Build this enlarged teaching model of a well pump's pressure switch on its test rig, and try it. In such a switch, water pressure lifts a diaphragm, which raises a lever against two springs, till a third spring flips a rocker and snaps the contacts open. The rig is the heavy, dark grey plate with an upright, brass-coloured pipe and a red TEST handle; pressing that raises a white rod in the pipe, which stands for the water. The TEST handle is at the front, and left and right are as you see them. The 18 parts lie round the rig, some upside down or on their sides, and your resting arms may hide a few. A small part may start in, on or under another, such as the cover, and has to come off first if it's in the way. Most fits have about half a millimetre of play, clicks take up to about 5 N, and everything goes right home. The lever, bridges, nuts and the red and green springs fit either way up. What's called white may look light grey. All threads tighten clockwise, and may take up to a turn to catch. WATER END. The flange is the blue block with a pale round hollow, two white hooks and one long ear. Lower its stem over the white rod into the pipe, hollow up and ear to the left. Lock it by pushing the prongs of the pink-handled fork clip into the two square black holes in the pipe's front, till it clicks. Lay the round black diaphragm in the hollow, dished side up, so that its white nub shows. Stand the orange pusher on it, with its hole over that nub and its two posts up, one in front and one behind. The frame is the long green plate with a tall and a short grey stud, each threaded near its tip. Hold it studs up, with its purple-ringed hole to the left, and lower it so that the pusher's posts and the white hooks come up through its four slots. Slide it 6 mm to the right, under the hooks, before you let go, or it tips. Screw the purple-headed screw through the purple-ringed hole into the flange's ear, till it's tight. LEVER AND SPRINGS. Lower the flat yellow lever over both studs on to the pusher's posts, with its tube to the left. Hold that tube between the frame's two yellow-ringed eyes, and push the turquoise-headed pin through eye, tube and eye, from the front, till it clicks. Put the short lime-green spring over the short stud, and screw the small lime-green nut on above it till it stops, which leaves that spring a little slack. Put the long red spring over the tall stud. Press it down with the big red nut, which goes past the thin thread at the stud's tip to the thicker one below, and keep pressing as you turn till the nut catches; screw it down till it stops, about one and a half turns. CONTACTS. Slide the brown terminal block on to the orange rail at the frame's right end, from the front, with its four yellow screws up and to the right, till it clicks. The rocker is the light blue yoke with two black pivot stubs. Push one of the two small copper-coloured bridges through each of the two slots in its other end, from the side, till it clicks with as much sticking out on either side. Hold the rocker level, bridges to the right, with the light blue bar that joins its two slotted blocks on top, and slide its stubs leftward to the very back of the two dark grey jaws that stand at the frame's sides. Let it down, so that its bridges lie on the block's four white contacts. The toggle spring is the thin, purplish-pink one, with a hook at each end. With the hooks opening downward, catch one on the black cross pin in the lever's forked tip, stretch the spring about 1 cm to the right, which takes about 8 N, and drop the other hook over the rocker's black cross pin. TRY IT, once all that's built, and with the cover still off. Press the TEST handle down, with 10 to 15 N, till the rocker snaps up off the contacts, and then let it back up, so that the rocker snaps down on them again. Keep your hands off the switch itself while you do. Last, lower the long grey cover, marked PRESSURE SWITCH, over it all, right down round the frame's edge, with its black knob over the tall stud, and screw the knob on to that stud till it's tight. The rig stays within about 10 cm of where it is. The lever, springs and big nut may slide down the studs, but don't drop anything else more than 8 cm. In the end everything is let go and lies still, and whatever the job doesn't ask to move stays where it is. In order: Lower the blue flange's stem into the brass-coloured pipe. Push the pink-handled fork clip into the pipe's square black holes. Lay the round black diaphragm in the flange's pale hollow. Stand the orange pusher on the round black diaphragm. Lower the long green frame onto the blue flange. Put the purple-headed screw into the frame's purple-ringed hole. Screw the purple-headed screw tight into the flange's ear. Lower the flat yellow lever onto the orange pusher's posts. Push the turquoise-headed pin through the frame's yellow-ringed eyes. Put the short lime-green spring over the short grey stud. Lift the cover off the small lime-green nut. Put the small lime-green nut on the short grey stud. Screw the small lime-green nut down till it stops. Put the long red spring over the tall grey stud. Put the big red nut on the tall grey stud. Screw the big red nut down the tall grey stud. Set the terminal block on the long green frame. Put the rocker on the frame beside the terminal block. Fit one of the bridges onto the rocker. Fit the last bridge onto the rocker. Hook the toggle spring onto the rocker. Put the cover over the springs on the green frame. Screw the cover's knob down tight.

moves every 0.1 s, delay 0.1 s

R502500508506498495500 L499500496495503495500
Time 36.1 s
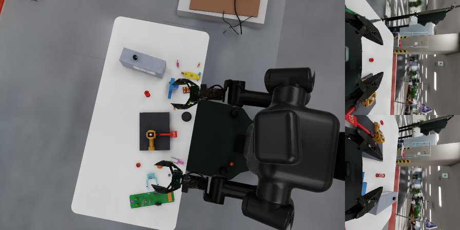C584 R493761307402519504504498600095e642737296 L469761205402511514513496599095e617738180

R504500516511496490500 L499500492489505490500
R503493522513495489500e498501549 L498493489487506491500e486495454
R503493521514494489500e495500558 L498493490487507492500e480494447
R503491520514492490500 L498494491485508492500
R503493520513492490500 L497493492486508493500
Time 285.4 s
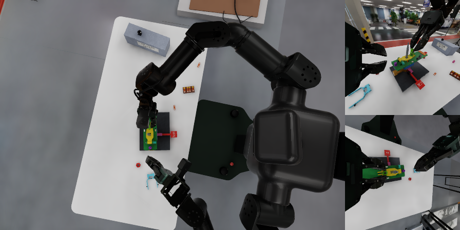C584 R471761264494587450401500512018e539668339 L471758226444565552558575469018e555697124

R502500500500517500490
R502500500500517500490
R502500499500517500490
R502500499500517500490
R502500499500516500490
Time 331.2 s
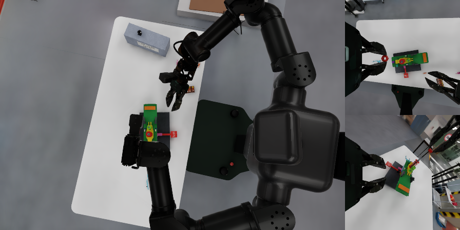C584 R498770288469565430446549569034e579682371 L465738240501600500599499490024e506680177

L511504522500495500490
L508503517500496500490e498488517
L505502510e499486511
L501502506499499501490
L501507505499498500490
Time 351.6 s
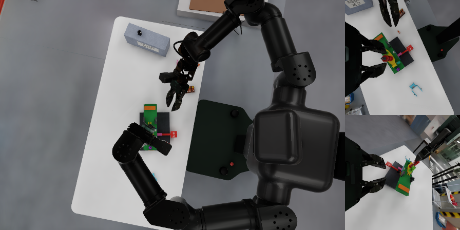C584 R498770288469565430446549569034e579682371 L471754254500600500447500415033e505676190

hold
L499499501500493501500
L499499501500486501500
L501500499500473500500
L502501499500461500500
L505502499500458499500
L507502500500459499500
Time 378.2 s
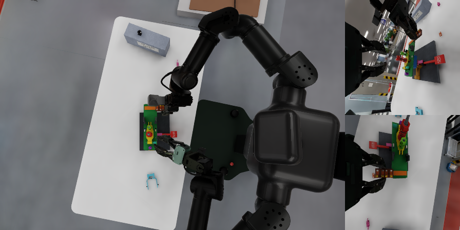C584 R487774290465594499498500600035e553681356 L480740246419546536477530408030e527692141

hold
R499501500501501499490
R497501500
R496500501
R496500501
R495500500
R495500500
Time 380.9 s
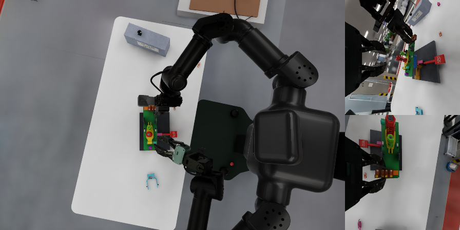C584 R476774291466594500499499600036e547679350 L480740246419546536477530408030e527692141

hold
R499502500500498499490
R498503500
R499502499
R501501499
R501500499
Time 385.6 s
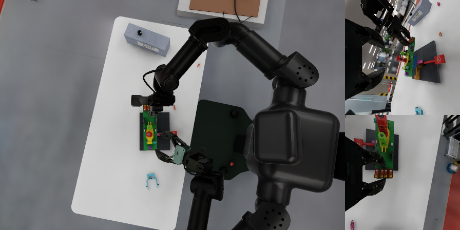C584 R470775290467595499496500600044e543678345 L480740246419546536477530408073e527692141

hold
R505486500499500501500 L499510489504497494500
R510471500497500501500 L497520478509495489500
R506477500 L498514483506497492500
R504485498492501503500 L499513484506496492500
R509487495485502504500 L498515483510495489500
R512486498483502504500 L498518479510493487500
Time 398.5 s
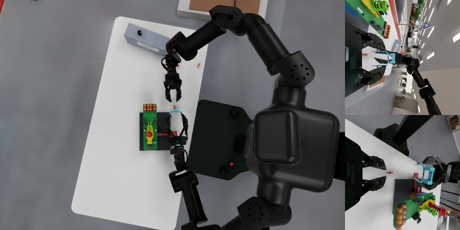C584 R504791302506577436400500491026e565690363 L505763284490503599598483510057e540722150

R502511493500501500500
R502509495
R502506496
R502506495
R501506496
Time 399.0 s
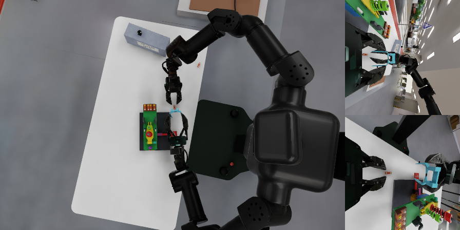C584 R504795299506577436400500491026e564692362 L505763284490503599598483510057e540722150

R501507496
R500507497
R500505499
R500502500
hold
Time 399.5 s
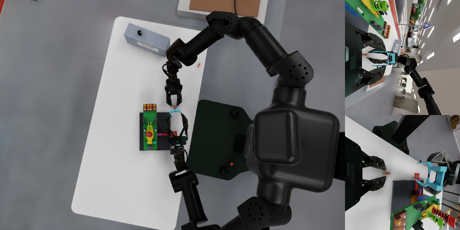C584 R505798297506577436400500491026e563693361 L505763284490503599598483510057e540722150

hold
hold
R500500501500500501474
R500500501500500501474
R500500501499500500483
R500501501500500500493
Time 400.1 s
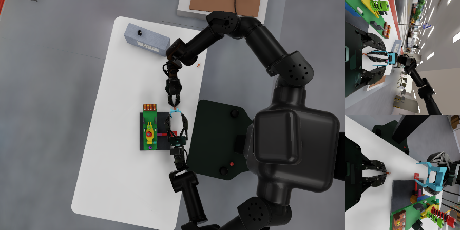C584 R505798297506577436400500491009e563693361 L505763284490503599598483510057e540722150

R500501501500500500493
R499501500500500500493
hold
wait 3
R504489502499503499493
R508477503498506498493
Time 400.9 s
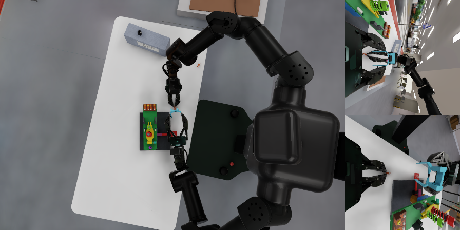C584 R505797297506577436400500492009e564693362 L505763284490503599598483510057e540722150

R512477504495511496493
R517484503493515494493
R520489505493516493493
R519488504492515493493
R518488503492515492493
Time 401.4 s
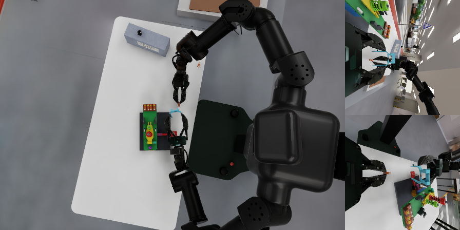C584 R512789300496570429402511515009e577688369 L505763284490503599598483510057e540722150

R517490503492515492492
R516489502491514492492
R516490503491514492492
R514489502491514492492
R514489501490513491492
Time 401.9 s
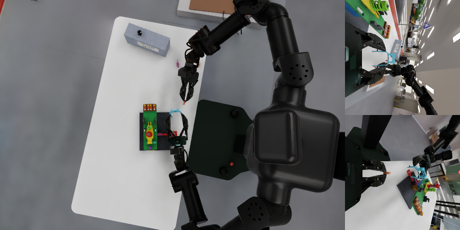C584 R520784302486560421412529538009e590686374 L505763284490503599598483510057e540722150

R511489501489513492492
R511490501489513492492
R511490500489512491492
R509489499489512491492
R508489499489512491492
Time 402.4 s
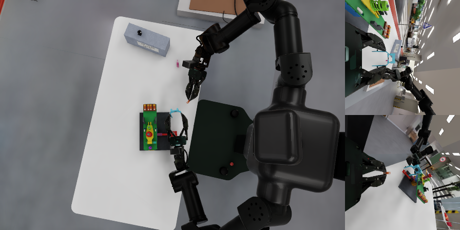C584 R525779303476549416428549549009e598685375 L505763284490503599598483510057e540722150

R508490499488511491492
R507490498487510491492
R505490498488511491492
R504489497488510490492
R504489496487509490492
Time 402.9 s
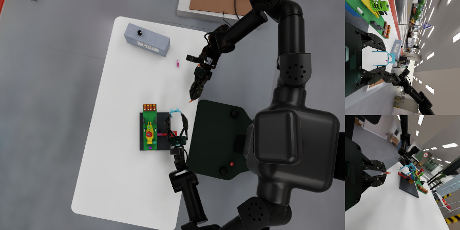C584 R529773302465534413451573548009e604685376 L505763284490503599598483510057e540722150

R502489496486509491492
R503491496486509491492
R502491496486508490492
R500490495486507490492
R498490494486507491492
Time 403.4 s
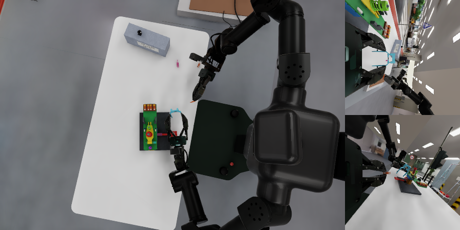C584 R530768300457521412472589535009e606685376 L505763284490503599598483510057e540722150

R498490494486507491492
R498491493485506491492
R496490492485505491492
R495492492485505490492
R494491492485505491492
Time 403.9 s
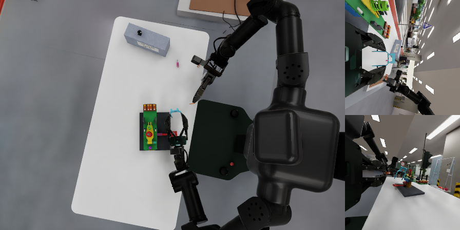C584 R529763296449506414492599511009e603687375 L505763284490503599598483510057e540722150

R493491491485504491492
R492491491484503491492
R491491491484503491492
R491492490485503491492
R489493490486502493492
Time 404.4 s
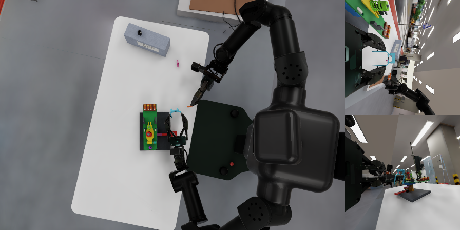C584 R525757290442489419512597479009e596692374 L505763284490503599598483510057e540722150

R489494491488501494492
R491497495493501496492
R491499499497501499492
R490500500
R489500500
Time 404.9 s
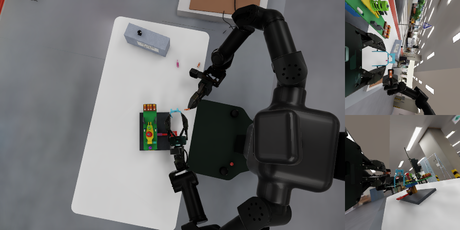C584 R522755287440482422519592465009e591696372 L505763284490503599598483510057e540722150

R490500501
R489500501
R489500501
R492499500
R495499501
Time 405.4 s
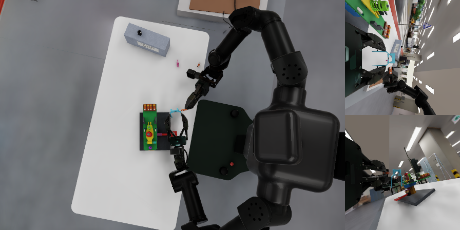C584 R518756286440482422519591464009e588697371 L505763284490503599598483510057e540722150

R496498501
R497498502
R497498502
R497498501
R497499501
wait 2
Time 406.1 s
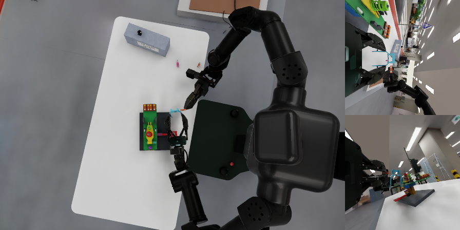C584 R517755287440482422519592464009e588697371 L505763284490503599598483510057e540722150

hold
R499498502500499499492
R498496503
R496498503
R497501502
R497501500
R496501499
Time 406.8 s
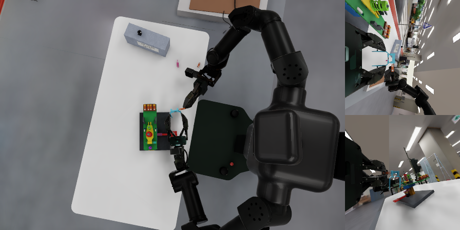C584 R516754288440482422520591465009e588696371 L505763284490503599598483510057e540722150

R498501499
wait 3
R500500499
R499501499
R498500499
R497500499
R496501499
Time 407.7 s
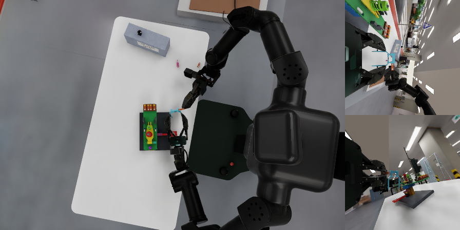C584 R514755287440483422520591465009e586697370 L505763284490503599598483510057e540722150

R495501499
R495501500
R495500500
R494501499
R494501499
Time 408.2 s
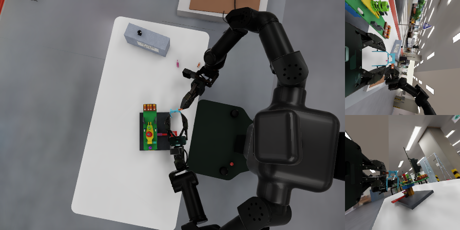C584 R512755287441482422520591464009e585697370 L504763283490503599598483510057e540722150

R495501500
R495500500
R496500500
R498500500
hold
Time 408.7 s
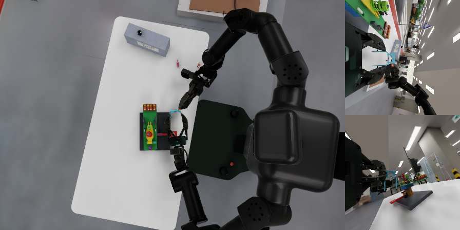C584 R510755286441482421520591465009e583698369 L504763284490503599598483510057e540722150

hold
R498500500
R498500500
R498501500
R498501500
R498501500
hold
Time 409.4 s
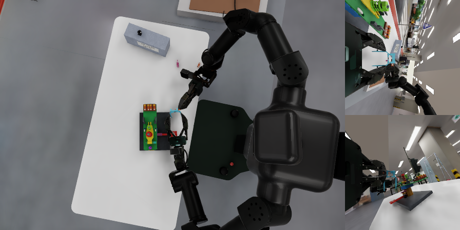C584 R510755286441482421520591465009e583698369 L504763284490503599598483510057e540722150

hold
hold
R499500500501500499514
R499500500501500499506
hold
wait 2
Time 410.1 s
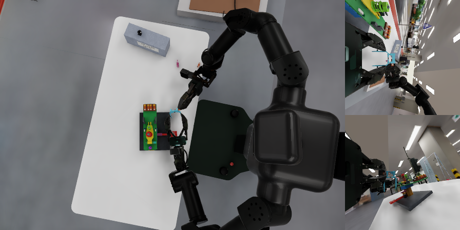C584 R509755286441483421520591465014e584697369 L504763283490504599598483510057e540721149

hold
R512502508501500501500 L499490490498500508490
R525503516502500501500 L496482480495500515490
R521504514 L493487484496499510490
R513506514508501503500 L492487484496500511490
R511509518514501507500 L492484479495500516490
R510510524516501508500 L488481476494500519490
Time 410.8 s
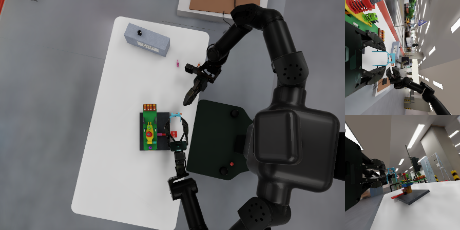C584 R517757293441488420515595474014e590694372 L504756276491508599599505509057e540713142

R510510522516500507500 L490482479494500518490
R509510523517500508500 L489483481494500518490
R510510522517499508500 L490485482494501518490
R510509522516499508500 L490485483494501518490
R510509522516499508500 L490486484494501518490
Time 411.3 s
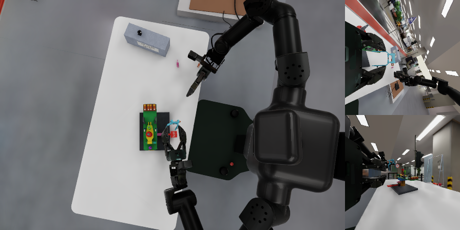C584 R521763305442504418500600505014e600688375 L501748266490516598592539503057e542702133

R511510522516498508500 L490486486494502518490
R510510522516497508500 L490488487494502518490
R510510523516496508500 L491489489494503518490
R509510523516496508500 L491490491494503518490
R508510524517496508500 L491491493494503518490
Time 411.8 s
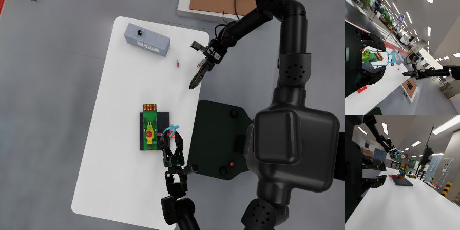C584 R526768317446520418483592534014e608684376 L498742260489524596574566492057e544694128

R509509524516495508500 L493492493494503518490
R508509524515495508500 L493493495494503517490
R508510524516495508500 L493493496494504517490
R509510524516494508500 L493494498494504518490
R509509524515493507500 L493495499494504518490
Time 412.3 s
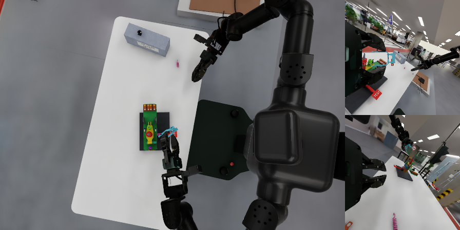C584 R530774328450536421465575556014e614681376 L496739258487532594548585477057e544690127

R508510524515493507500 L495496501494505517490
R508510524515492508500 L494496502494505517490
R509510524515491507500 L495497504494506516490e498505503
R509510524515491507500 L496498506494506516490e497506504
R509509524514491507500 L496500507494506516490
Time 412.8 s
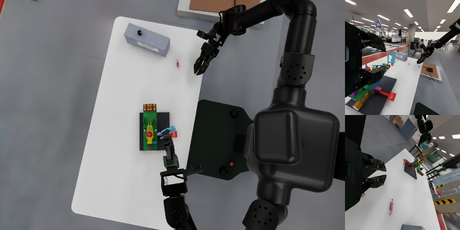C584 R535779340456550426445551567014e616680375 L494738259486540591516591462057e543690128

R510510525514491506500 L498501508494507516490
R510510525514490506500 L498499510494507516490
R509510525514489507500 L498500511494507516490
R509511524514489506500 L499501514494508516490
R510512523513489505500 L499503514494508516490
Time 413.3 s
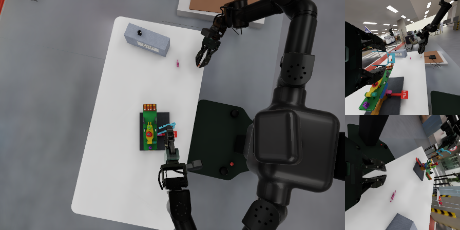C584 R539784353462563433427525564014e616680375 L494740264486548587483585450057e538692131

R510511523512488505500 L499504516494508515490
R511512523513487505500 L500505516494508515490
R512513523513487504500 L500506518494508515490
R512512523512487504500 L501507518493509514490
R507508514507493502500 L502507520493509514490
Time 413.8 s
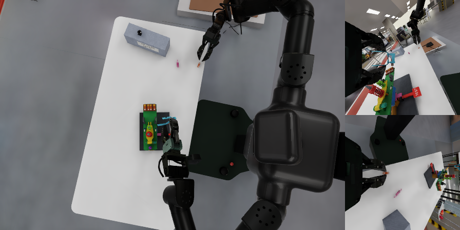C584 R543789365470575441412502548014e614681376 L495742273485554583451569446057e531696139

R504504505 L500508521494509515490e485510522
R503502499 L502509522494509513490e486510523
R503502499 L500507519495507510490
R503501499 L500504515496506509490
R503501499 L500505511497505507490
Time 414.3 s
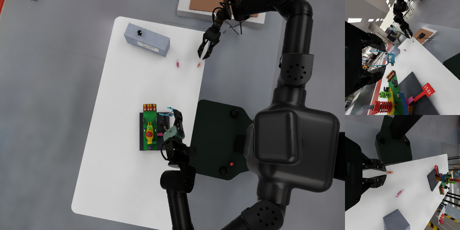C584 R544791367471577443411499545014e613681376 L496746283484560579428548449057e523700149

R502501499 L500505510498504505490
L500504508498503503490
L500503507498502503490
L499503506498502503490
L500504506498502503490
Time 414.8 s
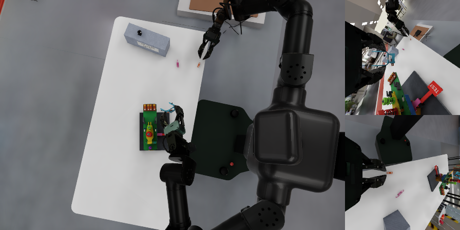C584 R545791367471577443410500545014e613681376 L497748288484562577421539452057e520700155

L499504506499502503490
L499503504
L499502501
hold
hold
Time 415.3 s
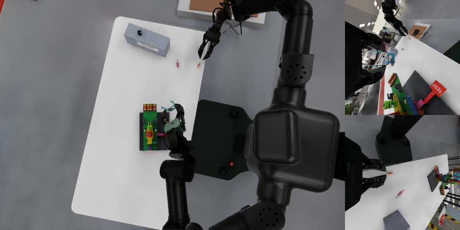C584 R545791367471577443410500545014e613681376 L497749290484562577419536454057e518700157

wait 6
R499506497499500500512
R497510494499500500512
R497511492500499500509
R497508494
R499506496
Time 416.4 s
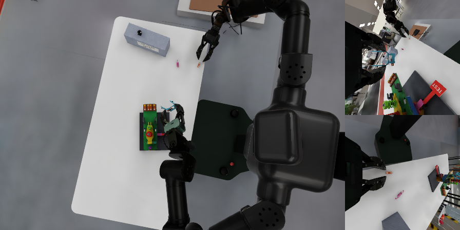C584 R544794365471576442410499544025e610683376 L497749290484562577419536454057e518700157

R499505496
R498506495
R498506495
R498506495
R499504498
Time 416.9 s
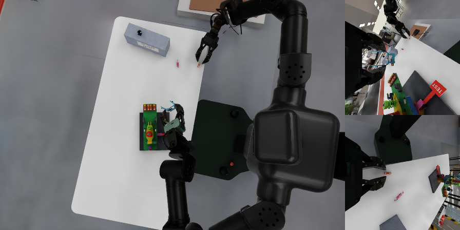C584 R543797363471576442410499544025e608684376 L497749290484562577419536454057e518700157

R500502499
hold
hold
hold
R499500499499500500475
R500500499500500500475
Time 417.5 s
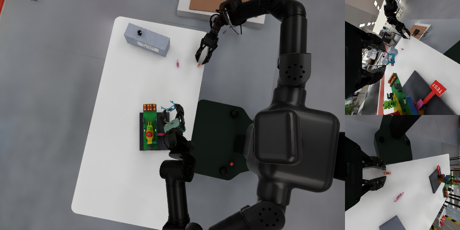C584 R543797362471576442410500544021e608684376 L497749290484562577419536454057e518700157

R501501500500500500483
R501500500500500500493
R501501500500500499492
R501501500500500499493
R501500500
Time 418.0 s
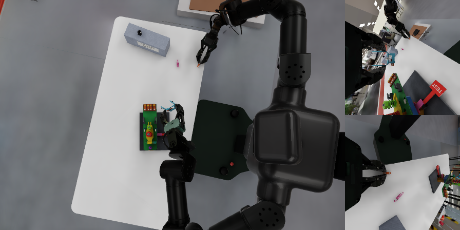C584 R542797362471576442410500544009e608684376 L497749290484562577419536454057e518700157

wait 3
R502488499498503499492
R504475497495505497492
R502473494491509496492
R501479490488511495492
R504484488487511493492
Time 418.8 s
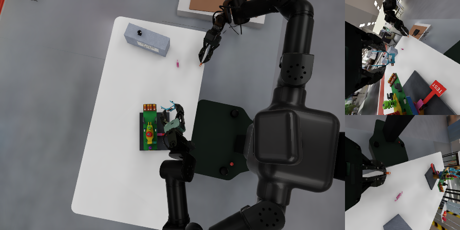C584 R545790360471573438415511552009e614681375 L497749290484562577419536454057e518700157

R504485488487511492492
R502484487487510492492
R500483487487510492492
R498483487487510491492
R497483486487509491492
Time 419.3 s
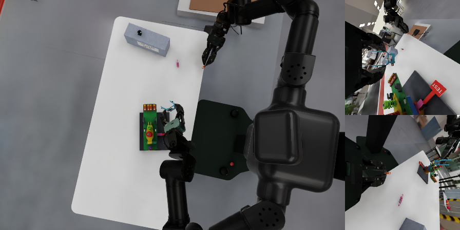C584 R549783354470562427432539562009e618679375 L497749290484562577419536454057e518700157

R495483484487509491492
R495483484487509491492
R493483483487508491492
R492483483487507490492
R491483481487507490492
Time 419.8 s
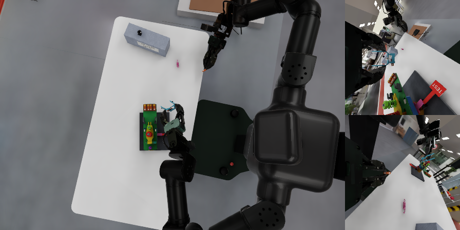C584 R548776346469550419453566559009e619678375 L497749290484562577419536454057e518700157

R489483480487507490492
R488484479487506489492
R486483479487505489492
R485483478487504489492
R485484478487504489492
